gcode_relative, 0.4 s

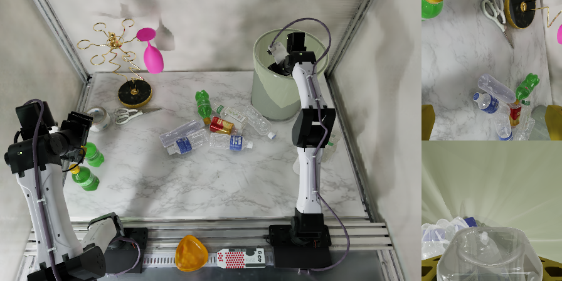R 633 -292 149, 61 10 -78, 44 -87 23, 49. L 235 345 302, 65 -3 -76, 72 -31 62, 78. Camera -164 -10 951, 50 0 -87, -1 -100 -1

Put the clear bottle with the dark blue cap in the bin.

T1 G91 G1 X-0.1 Y-0.4 Z0.5 A0.0 B0.0 C0.0 S8.3
T2 G91 G1 X0.3 Y0.3 Z0.0 A0.0 B-0.1 C0.1 S77.9
